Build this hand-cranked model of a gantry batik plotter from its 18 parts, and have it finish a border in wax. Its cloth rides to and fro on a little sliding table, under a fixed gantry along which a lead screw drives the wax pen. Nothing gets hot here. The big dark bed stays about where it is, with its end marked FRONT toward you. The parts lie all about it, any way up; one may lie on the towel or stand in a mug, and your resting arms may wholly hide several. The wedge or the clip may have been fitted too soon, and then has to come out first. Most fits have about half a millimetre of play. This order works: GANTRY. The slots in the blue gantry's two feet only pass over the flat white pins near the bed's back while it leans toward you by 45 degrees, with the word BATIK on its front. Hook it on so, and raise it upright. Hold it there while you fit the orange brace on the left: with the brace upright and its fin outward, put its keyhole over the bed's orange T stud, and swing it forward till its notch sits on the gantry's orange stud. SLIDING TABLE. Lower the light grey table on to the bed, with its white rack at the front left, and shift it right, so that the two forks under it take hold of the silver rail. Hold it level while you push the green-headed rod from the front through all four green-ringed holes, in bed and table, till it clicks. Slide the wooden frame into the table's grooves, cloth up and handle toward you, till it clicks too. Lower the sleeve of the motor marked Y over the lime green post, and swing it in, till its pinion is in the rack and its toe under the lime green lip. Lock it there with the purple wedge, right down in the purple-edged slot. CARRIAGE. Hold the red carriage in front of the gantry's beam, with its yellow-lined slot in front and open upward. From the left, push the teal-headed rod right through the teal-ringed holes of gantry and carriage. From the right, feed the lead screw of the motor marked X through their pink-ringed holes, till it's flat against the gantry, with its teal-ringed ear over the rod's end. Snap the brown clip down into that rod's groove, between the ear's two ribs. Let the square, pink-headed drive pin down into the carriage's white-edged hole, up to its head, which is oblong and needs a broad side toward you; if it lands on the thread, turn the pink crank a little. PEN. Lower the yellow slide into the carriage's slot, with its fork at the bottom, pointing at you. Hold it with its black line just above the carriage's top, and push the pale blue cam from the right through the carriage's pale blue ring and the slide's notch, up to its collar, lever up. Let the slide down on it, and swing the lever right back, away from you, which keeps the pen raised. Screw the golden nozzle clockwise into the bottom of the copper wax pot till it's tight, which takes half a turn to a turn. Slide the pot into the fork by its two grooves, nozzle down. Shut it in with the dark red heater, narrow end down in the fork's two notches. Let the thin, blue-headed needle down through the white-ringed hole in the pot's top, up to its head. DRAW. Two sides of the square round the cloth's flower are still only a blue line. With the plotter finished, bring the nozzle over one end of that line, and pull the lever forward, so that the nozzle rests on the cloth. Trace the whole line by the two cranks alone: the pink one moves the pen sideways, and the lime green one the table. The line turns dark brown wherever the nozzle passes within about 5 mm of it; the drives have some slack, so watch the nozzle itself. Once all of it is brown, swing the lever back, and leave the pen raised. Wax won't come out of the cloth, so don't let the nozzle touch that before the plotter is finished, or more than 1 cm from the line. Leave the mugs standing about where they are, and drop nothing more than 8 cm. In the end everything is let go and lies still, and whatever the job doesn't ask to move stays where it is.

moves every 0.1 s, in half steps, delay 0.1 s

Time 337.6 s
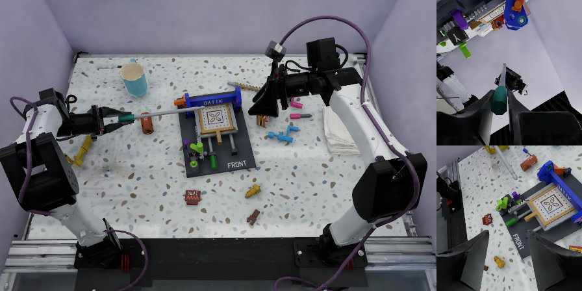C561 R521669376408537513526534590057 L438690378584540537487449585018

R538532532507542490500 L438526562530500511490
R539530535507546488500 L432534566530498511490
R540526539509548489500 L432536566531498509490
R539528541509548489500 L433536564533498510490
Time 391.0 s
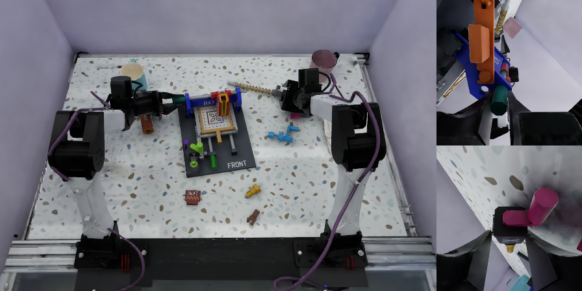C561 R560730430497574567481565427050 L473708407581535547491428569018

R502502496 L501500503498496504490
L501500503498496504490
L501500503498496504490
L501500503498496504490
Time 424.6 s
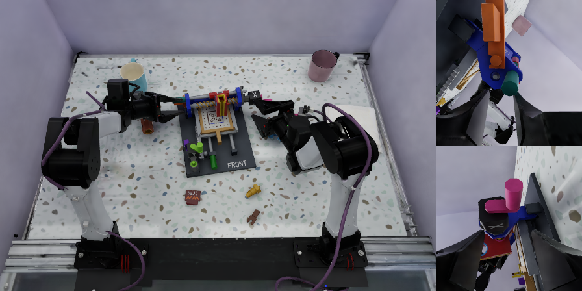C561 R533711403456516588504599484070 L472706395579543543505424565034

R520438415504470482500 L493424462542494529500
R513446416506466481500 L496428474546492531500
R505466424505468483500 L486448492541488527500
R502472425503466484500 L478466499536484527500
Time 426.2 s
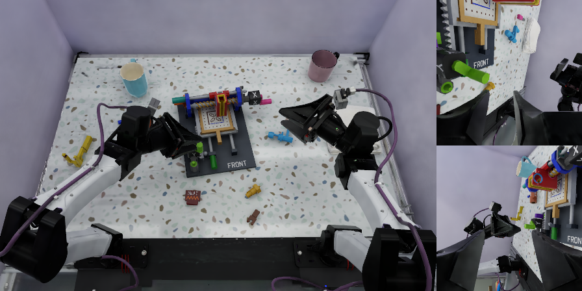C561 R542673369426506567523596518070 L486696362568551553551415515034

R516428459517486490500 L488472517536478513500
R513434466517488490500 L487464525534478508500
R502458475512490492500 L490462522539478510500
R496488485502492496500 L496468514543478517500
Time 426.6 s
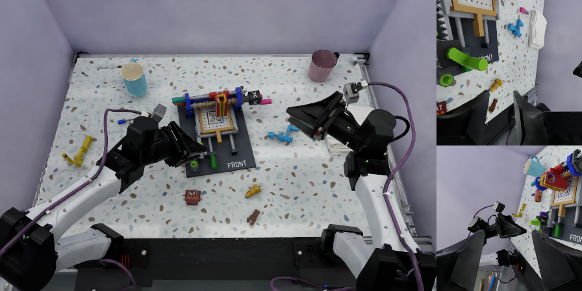C561 R545662365424502565526592528070 L489697356565551556559419504034

R496504494496494498500 L511466496551480518500
L517456496558480517500
L514456504559476515500
L512458512558472512500
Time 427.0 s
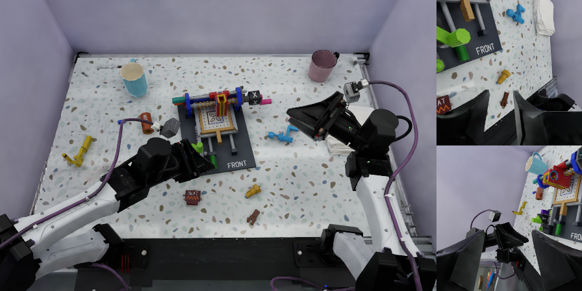C561 R544663364423503563526592528070 L495700342564549559570431481034

L516466513554472511500
L518472514552470510500
R501496503 L511464535541466501500
R501494503 L514464532540466498500
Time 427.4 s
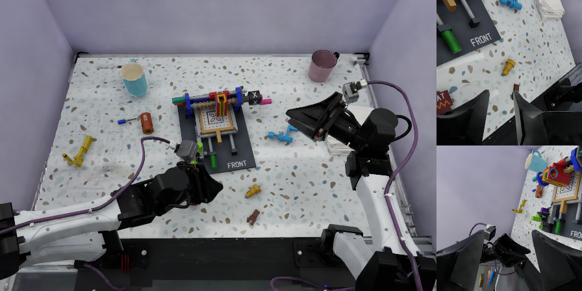C561 R544663364422504563526593527070 L501704331562547563577450461034

R499496502 L518464523541470496500
L517460525536470492500
L527464514534474491500
L529464515535472489500
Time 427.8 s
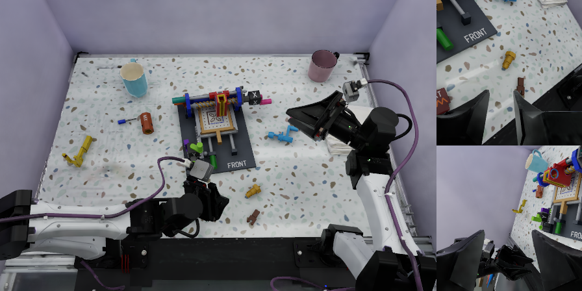C561 R544663364422503562526592528070 L504707325560543568580465452034

L530462517532472486500
L540464504531476485500
L545462507530472480500
L547460507527472479500
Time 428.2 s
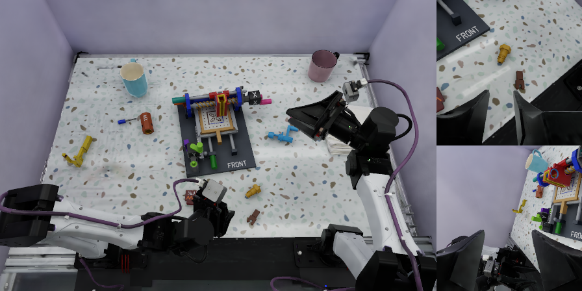C561 R544663364422503562526592528070 L508711317559538571580481443034

L550470500525476478500
L551470503522474475500
L553480499521474476500
L551494498519478478500
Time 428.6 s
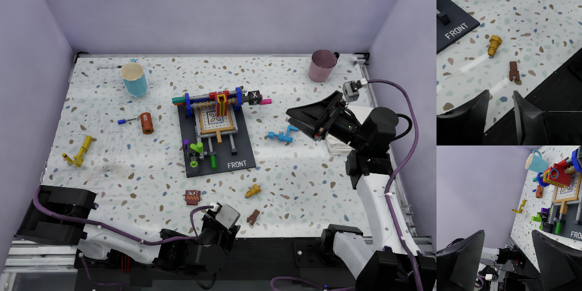C561 R544663364422503562526592528070 L513718309560534572578497437034

L549494504515478476500
L544492510511478474500
L542484514508476471500
L539470521504476467500
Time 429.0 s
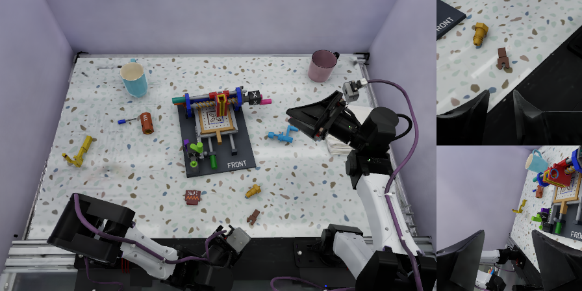C561 R544663364422503562526592528070 L516727303561531573574509433034

R500502500 L535468535500472465500
R500504500 L532470547497472466500
R500504500 L530474552497470468500
R500506500497500501500 L527476553497470468500
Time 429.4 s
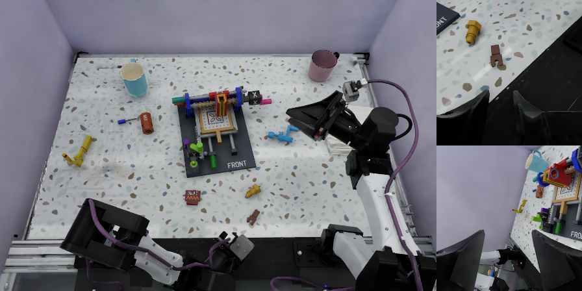C561 R544663364422503562526592528070 L517729302562530573573511433034

R501506503 L527474553497470468500
R499508502 L529474554497470468500
R499508502 L528474556497470468500
R500508500 L526474555497472468500
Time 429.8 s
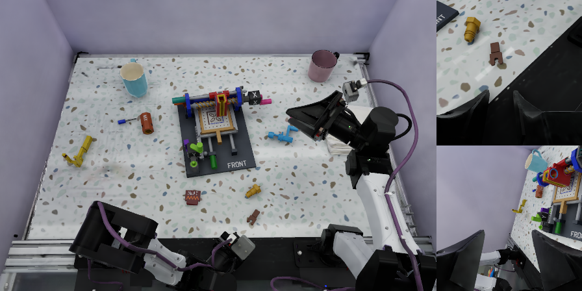C561 R544663364422504562526593527070 L518731303561530574574512434034

R500506500 L523472552496472470500
R500506500 L520470548495474472500
R500506500 L519472547495474472500
R500506500 L519472547495474472500
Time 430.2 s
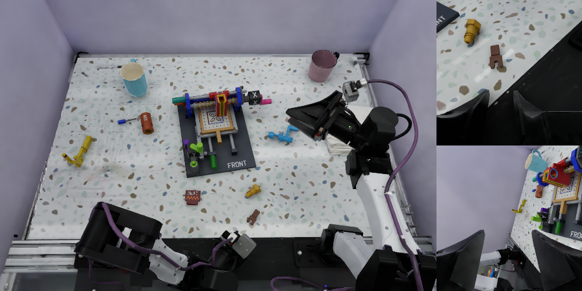C561 R544663364422504562526593527070 L518731304561529574574512434034

R500506500 L519472546495474472500
R500508500 L517472540494476473500
R500508500 L514474523495482476500
R500508500 L509480510496490483500
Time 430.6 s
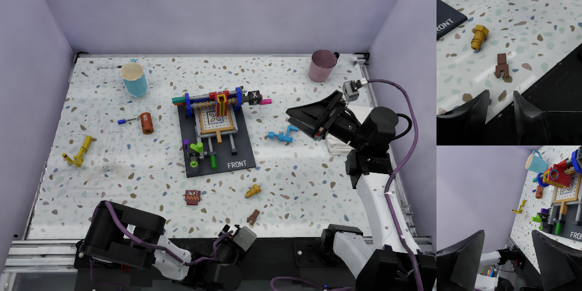C561 R544663365422503562526592528070 L520729309556525579581505441034

R500506500 L505488504498494490500
L502494501
hold
hold
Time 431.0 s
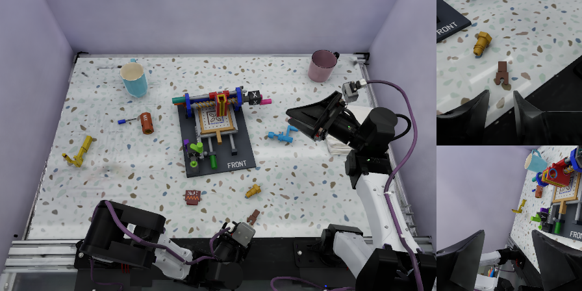C561 R544664365422504562526593527070 L521727310555523580583500444034

hold
hold
L509510510498504504507
L518514519494506504506
L521516518494508504505
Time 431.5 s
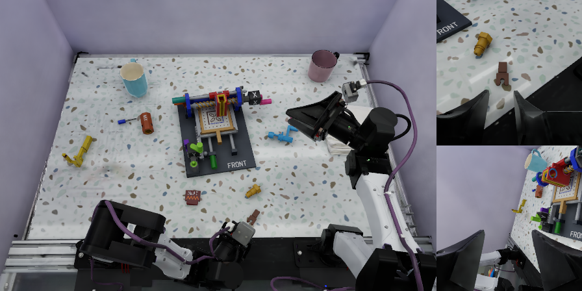C561 R544664365422504562526593527070 L521728313553524581584499445039

L523520512494510504500
L523522503497512503500
L523520503498512504500
L519514502499510502500
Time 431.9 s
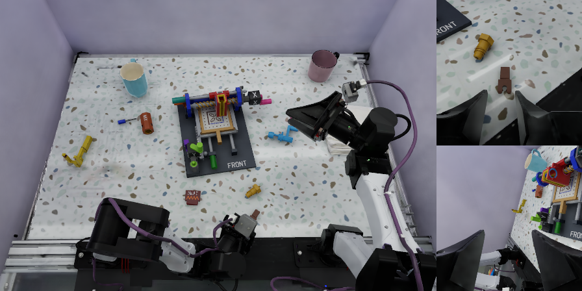C561 R544664365422504562526593527070 L523730315554526580583499444039

L520512500499508502500
L518512499499508502500
L516516503500506504500
L513518506500506504500
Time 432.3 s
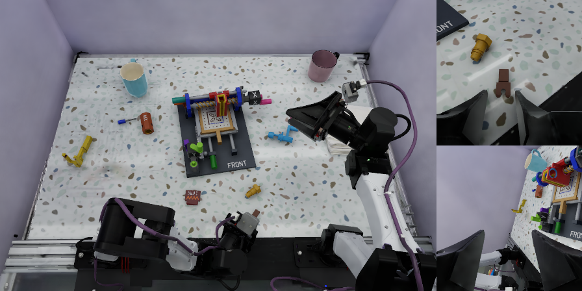C561 R544664365422504562526593527070 L524731316554526580583499444039

L510514502500506504500
L510510498501508503500
L509508495501508503500
L509508495501508503500
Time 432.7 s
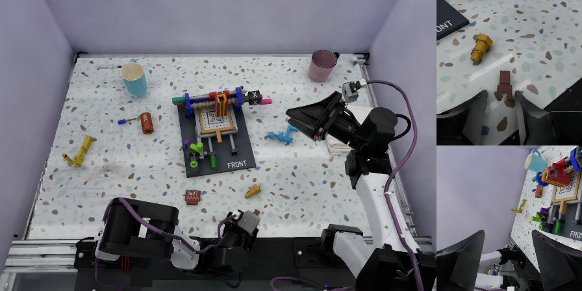C561 R544664365422504562526593527070 L525732317554526580583499445039

L507508494500508504500
L507508494500508504500
L504508495498506504500
L502508494
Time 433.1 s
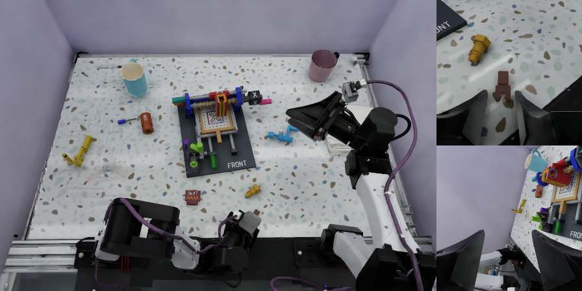C561 R544664365422504562526593527070 L525732317555526579582500443039

L502508496
L500508496
L499508497
L499506497
L499506497
L499506497
L498506499
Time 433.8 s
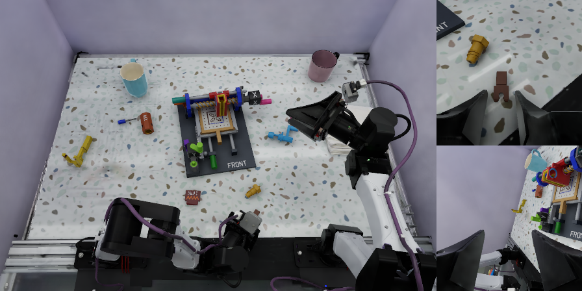C561 R544664365422504562526593527070 L526732317556526579582500443039

L496506498
L496506498
L496508500
L496510500
L496510500
L496510500
L496510500
L496510500
L496510500
L496510500
L494510499
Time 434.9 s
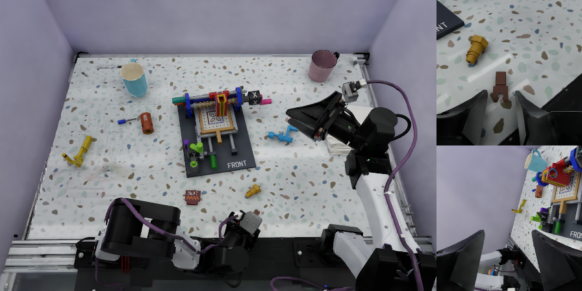C561 R544664365422504562526593527070 L526732317556526579582499443039

L494510499
L494510499
L494510499
L494510499
L494510499
L494510499
L494510499500500504461
L494510499500502504461
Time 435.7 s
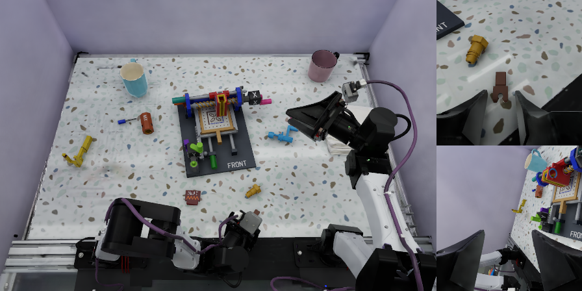C561 R544664365422504562526593527070 L526732317555526579582499443027

L494510498500502504473
L495510496500502504479
L494510498500502504479
L494510498500502504479
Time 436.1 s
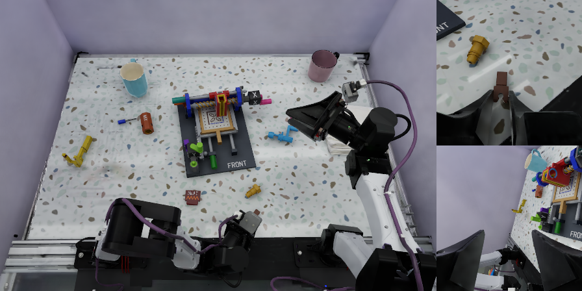C561 R544664365422504562526593527070 L526732317555525580582499443021

L494510498
L494510498499502506490
L494510498499502506490
L494510498499502506490
L497508497
L497508497
L497508497
L496508498
L496508498
L496508498
L496508498
L496508498
L496508498
L496508498
R482496505503500499460 L499478497503504503490
R464490513505500498460 L503448499505504504490
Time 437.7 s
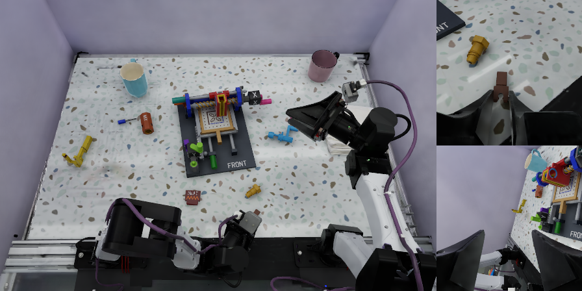C561 R544664365422504563526593527059 L526732317555525580582499443021

R463488514507500499470 L503442499506504502490
R475486513507502499500 L500418520510508498490
R493478512512504498500 L500398539513512486490
R499474508512504498500 L501396542512508481490
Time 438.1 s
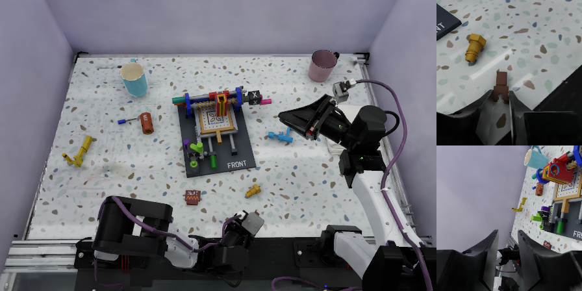C561 R540666366422506562526593524030 L524731316559532575577507437021

R497474503512502498500 L511376555515506471490
R495474502512500498500 L524362554518508464490
R496474500512500498500 L523360558519508462490
R496476500512498498500 L521350566521508461490
